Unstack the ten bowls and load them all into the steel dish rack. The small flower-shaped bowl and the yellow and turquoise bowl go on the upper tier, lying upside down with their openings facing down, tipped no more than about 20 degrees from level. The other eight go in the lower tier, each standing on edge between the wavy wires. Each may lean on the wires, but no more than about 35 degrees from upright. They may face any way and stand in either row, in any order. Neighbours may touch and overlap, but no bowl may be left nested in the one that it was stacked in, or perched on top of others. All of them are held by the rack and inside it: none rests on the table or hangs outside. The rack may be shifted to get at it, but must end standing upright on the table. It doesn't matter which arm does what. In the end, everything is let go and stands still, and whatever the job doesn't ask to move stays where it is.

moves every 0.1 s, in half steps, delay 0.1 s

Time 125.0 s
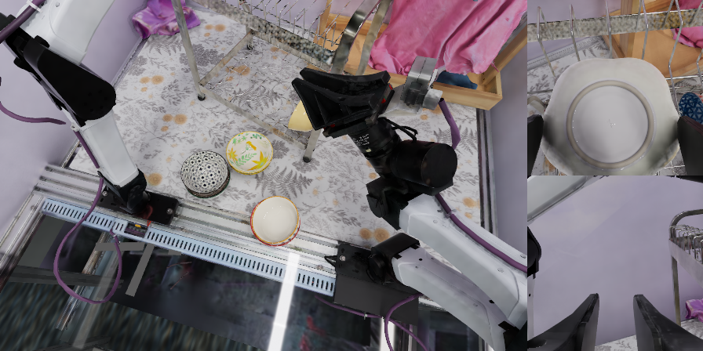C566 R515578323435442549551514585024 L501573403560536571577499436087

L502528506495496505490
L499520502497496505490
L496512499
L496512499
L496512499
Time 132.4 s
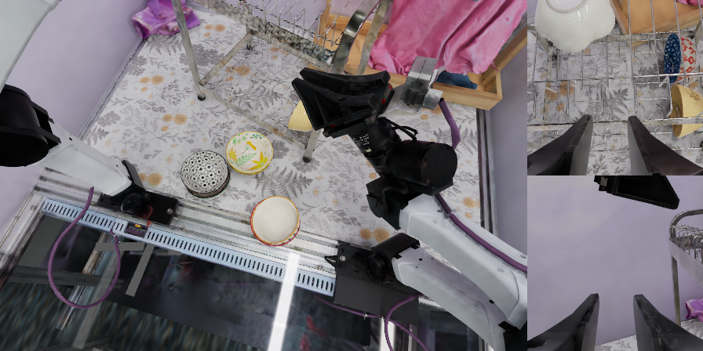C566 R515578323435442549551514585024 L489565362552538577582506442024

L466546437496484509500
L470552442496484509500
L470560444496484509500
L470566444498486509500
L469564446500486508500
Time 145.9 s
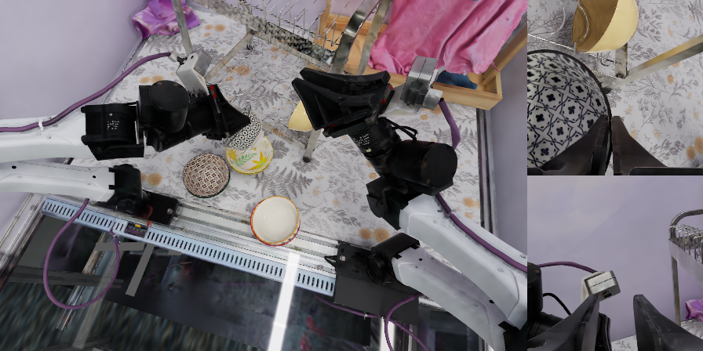C566 R515577323435442549551514585024 L491624338570533564567438459003

L550416524486514417497
L545418521489514420497
L540414518491516422497
L536410517493516421497
L534404520493518423497
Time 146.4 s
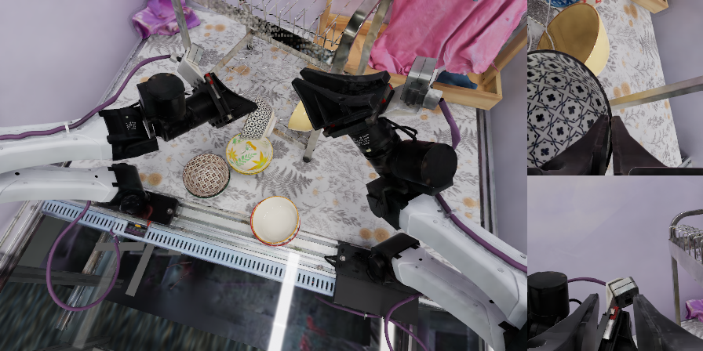C566 R515577323435442549551514585024 L495624347575521563549418469003

L531398521495518422497
L533394522498520424497
L531392523500520425497
L536402532500524432497
L535408538501524435497
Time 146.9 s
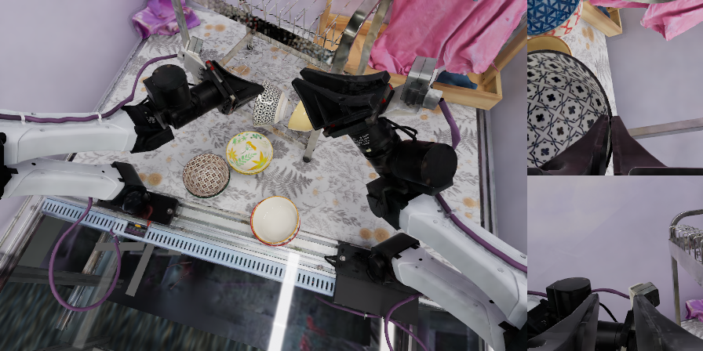C566 R515577323435442549551514585024 L499622357577509563528407479003

L536416548503524443497
L540410553507522448497
L536396540513522451497
L534396532516522454497
L530404527518522458497
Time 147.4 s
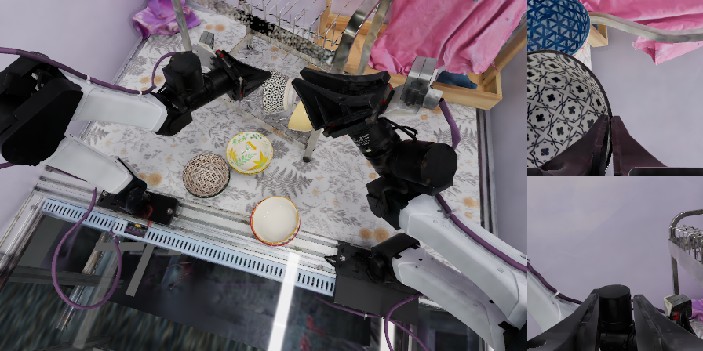C566 R515577323435442549551514585024 L503626371579508561518402489003

L531418531517522462497
L530430535516522467497
L531440539515524471497
L532446543513526474497
L534456547512528476497
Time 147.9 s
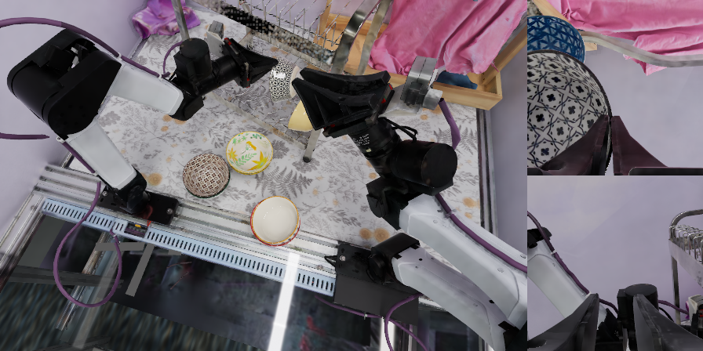C566 R515577323435442549551514585024 L508627382582505557513401491003

L534468547509528479497
L533472539507526481497
L544480532503528487497
L551484526498530492497
L556490522496530495497
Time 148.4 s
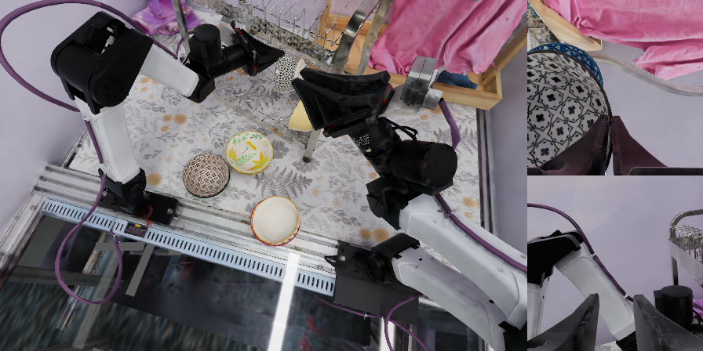C566 R515577323435442549551514585024 L513633394586508550513401495003

L541488512496524495497
L539482506500522492497
L536472505503520489497
L541458507508520485497
L539456506510518485497
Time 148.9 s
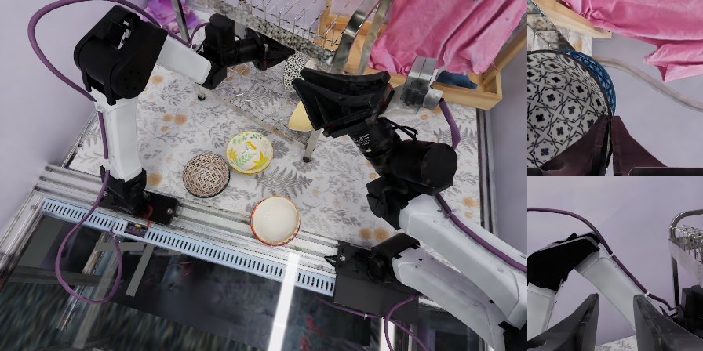C566 R515577323435442549551514585024 L520636400589515543516401500003

L533458499510518485497
L530458496510516485497
L528458495510516485497
L528458495511516487497
L529456494511516487497
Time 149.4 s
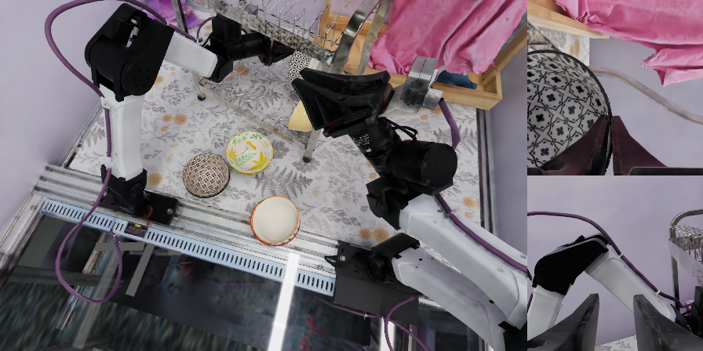C566 R515577323435442549551514585024 L524636403590515540516401501003

L529456492510516485497
L523456487512516484497
L521458484512516484497
L518460481512516484497
L518456481512514484497
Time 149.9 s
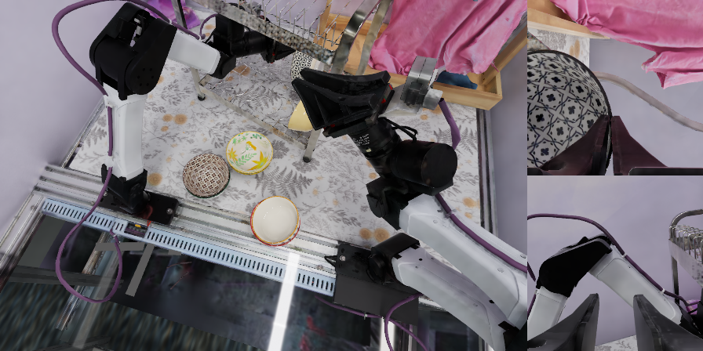C566 R515577323435442549551514585024 L525636404591516539517401502003

L518454483512514484497
L518454483514514484497
L517454485514512484497
L513460486513510486497
L506466492511506487497
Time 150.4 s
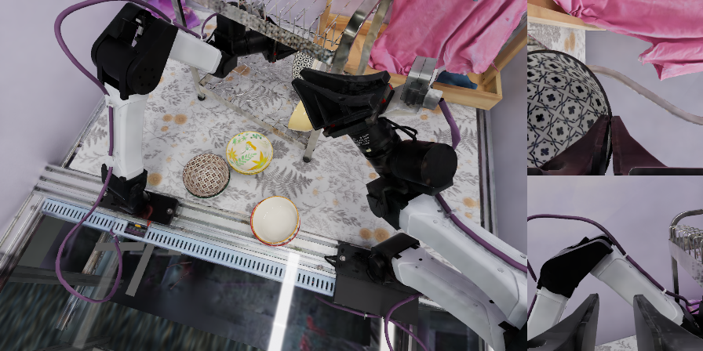C566 R515577323435442549551514585024 L527635403593514535515401499003

L503470497509502489497
L501478502508500492497
L499486504505498495497
L499494504
L497500505
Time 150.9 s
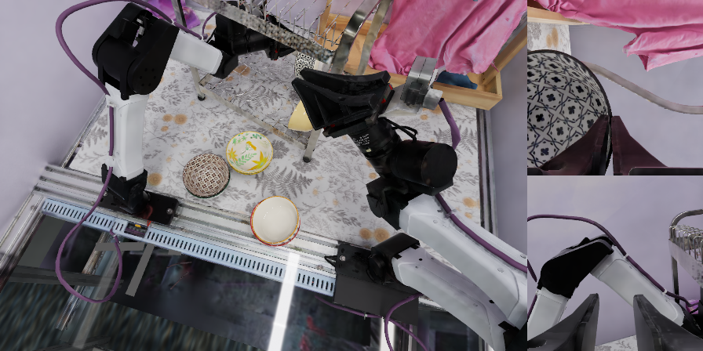C566 R515577323435442549551514585024 L528631402594507533509401495003

L497504505
L497506505
L497506505
L499504502
L499504502
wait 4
L501506502499498498497
L501512504501496496497
L499518504
L497522503
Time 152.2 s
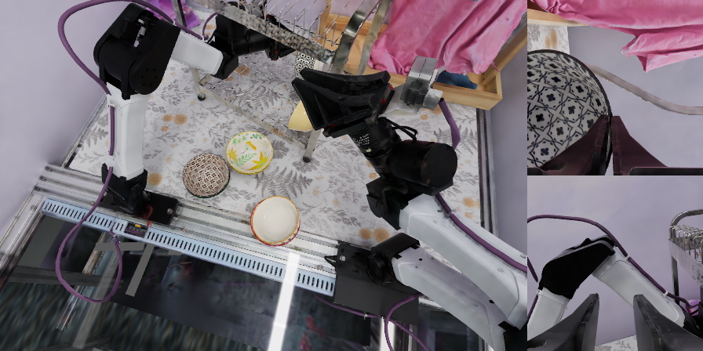C566 R515577323435442549551514585024 L528632402594506534508400495003

L496520501499498498497
L494518500
L494520500
L494522500498498501497
L493522498
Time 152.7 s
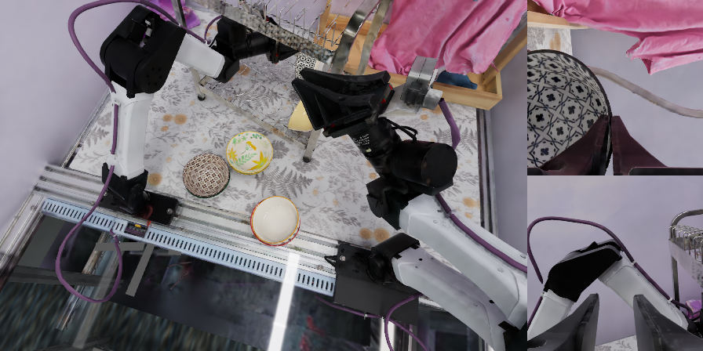C566 R515577323435442549551514585024 L528635403594506534508400495003

L493518498
L493512496
L495512495
L495512495
L495512495
L495512495
L495512495
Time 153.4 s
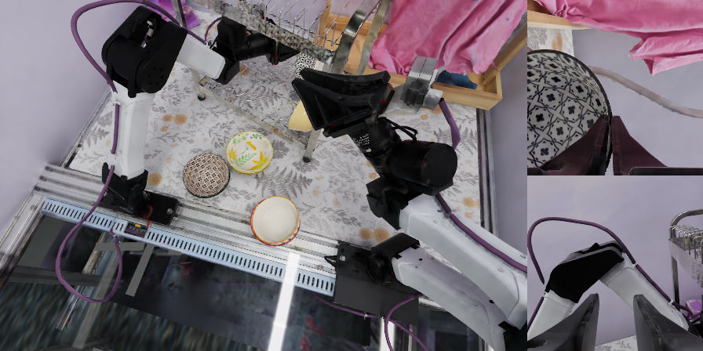C566 R515577323435442549551514585024 L528636403594506534508400495003

L497508497
hold
hold
hold
hold
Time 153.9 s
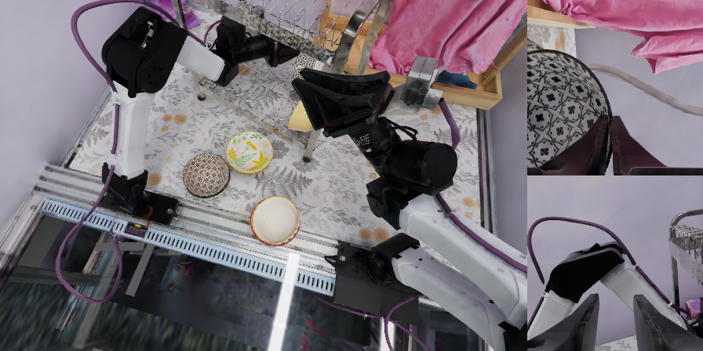C566 R515577323435442549551514585024 L528637402594506535508400496003

L495508504501500502497
L489516507504500505497
L491516506504500507497
L493514506507500511497
L497510503507500511497
L498510501505500509497
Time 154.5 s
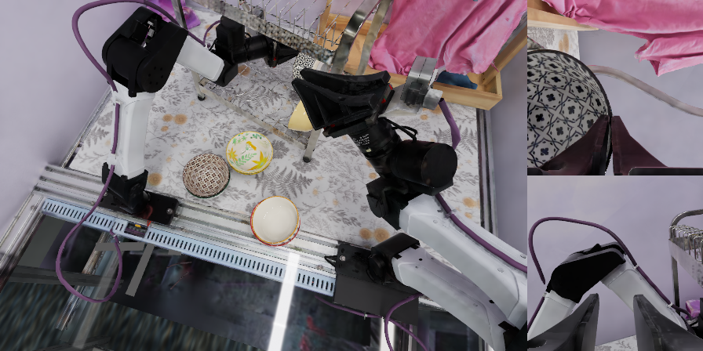C566 R515577323435442549551514585024 L527638403593507535509401495003

L499506502504500507497
L498502501504500505497
L498502501504500505521
L498500501503500503521
L500498500503500503519
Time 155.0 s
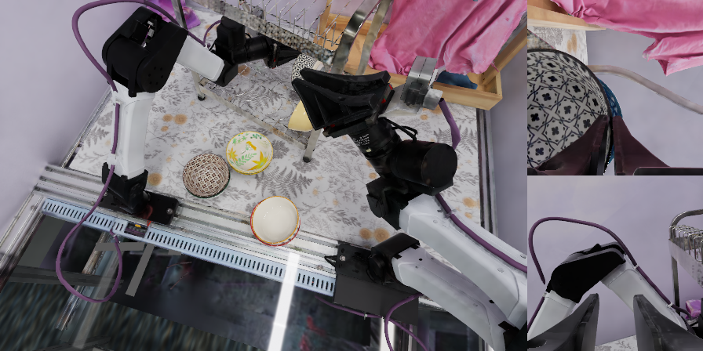C566 R515577323435442549551514585024 L527639403593509535512401494013

hold
hold
hold
L500494500
L495492504498502501500
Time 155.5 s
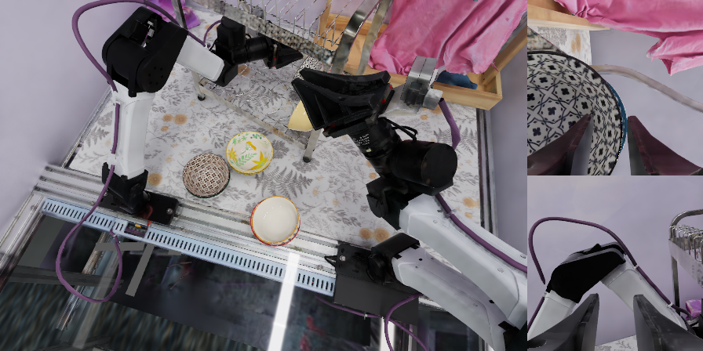C566 R515577323435442549551514585024 L527640403593510535513401493023

L489490505
L486488508
L484486511
L484486509
L488484508
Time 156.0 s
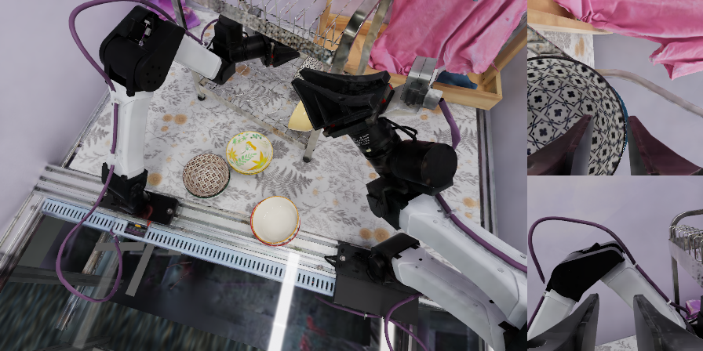C566 R515577323435442549551514585024 L524640405592511537514401494023

L488482508
L491482505
L496482501503504497500
L500480500505504496500
L503480497505504496500
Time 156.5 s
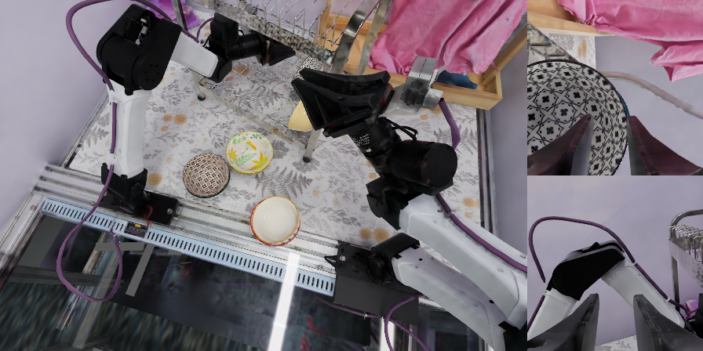C566 R515577323435442549551514585024 L522641407592512537514401495023

L503482497505504496500
L503482497503504497500
L503482497503504497500
L502484499503504497500
L502488499
L500494500
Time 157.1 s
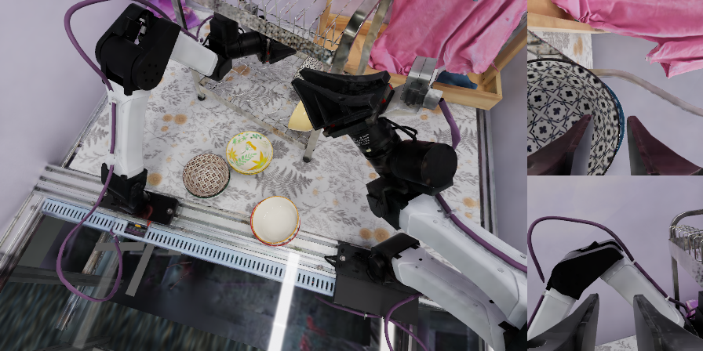C566 R515577323435442549551514585024 L522639406593510535513401493023

hold
hold
hold
L487500491505490505500
L474498480513480509500
L459504455515476517500
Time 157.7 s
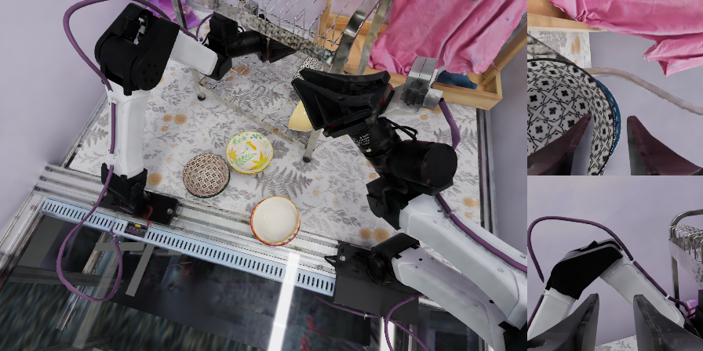C566 R515577323435442549551514585024 L522637406593510536513401492023

L452516437515474523500
L457526435513478523500
L465542427510482528500
L468556422507484531500
L465568418504486536500
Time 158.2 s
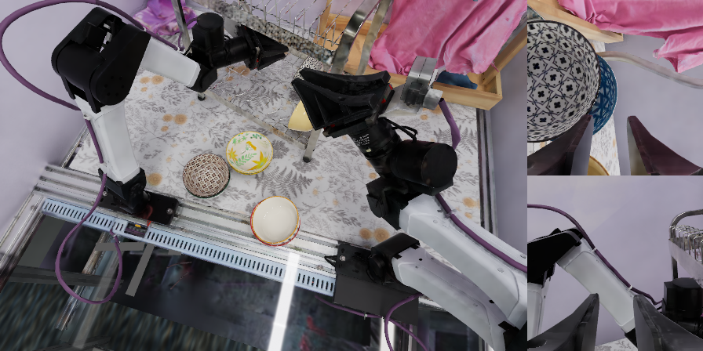C566 R515577323435442549551514585024 L513633394587513547523404483023

L468572413502488539500
L470572413501488541500
L471576410500488544500
L471574408501488548500
L469572409501488549500
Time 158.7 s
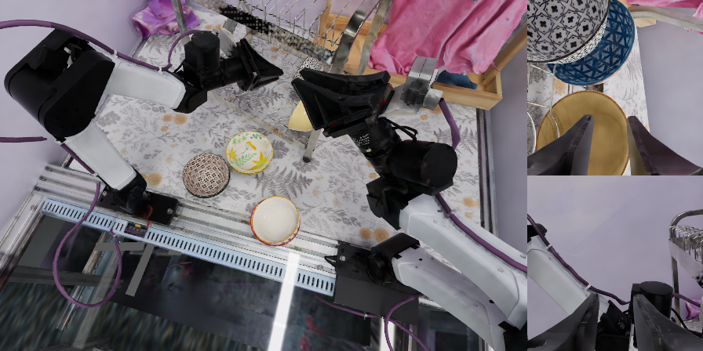C566 R515577323435442549551514585024 L509635377582522552539411477023

L465572410502488551500
L467568411504488551500
L470568413506486552500
L471568423506486552500
L469574424507486554500
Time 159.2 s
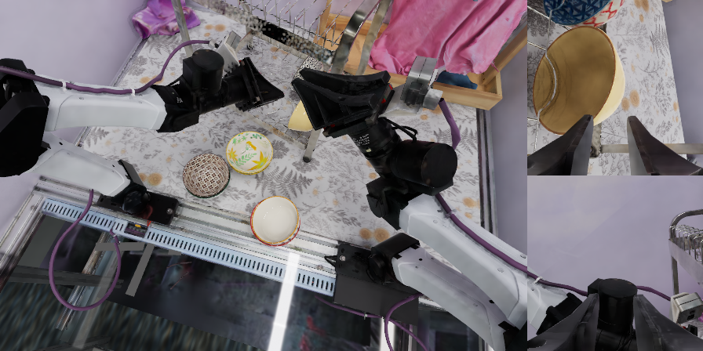C566 R515577323435442549551514585024 L509632358578530555553421470023

L465578427509486556500
L466576428511486555500
L470568427513490555500
L471558431515490554500
L475546430518490551500
